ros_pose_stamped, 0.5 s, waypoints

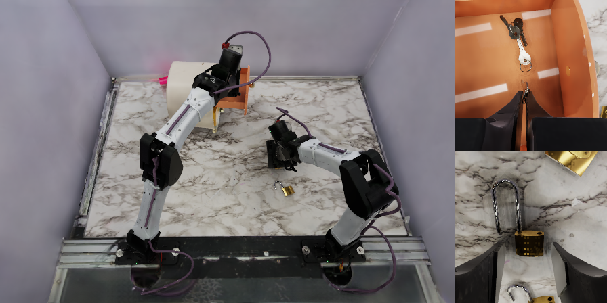R 318 -154 20, 42 3 -91, 9 -100 0, 52. L 524 19 214, 76 -24 -61, -23 -97 9, 5. Camera -154 49 962, 49 -1 -87, -1 -100 0
right_pose: {position: {x: 0.3175, y: -0.1544, z: 0.0203}, orientation: {x: -0.975, y: -0.042, z: -0.217, w: 0.009}}
right_gripper: {position: 0.0519}
left_pose: {position: {x: 0.5236, y: 0.0190, z: 0.2139}, orientation: {x: 0.893, y: -0.083, z: 0.432, w: 0.091}}
left_gripper: {position: 0.0048}

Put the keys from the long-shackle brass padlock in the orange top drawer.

right_pose: {position: {x: 0.3152, y: -0.1561, z: 0.0095}, orientation: {x: -0.975, y: -0.041, z: -0.216, w: 0.009}}
right_gripper: {position: 0.0522}
left_pose: {position: {x: 0.5275, y: 0.0127, z: 0.2160}, orientation: {x: 0.881, y: -0.085, z: 0.453, w: 0.108}}
left_gripper: {position: 0.0000}
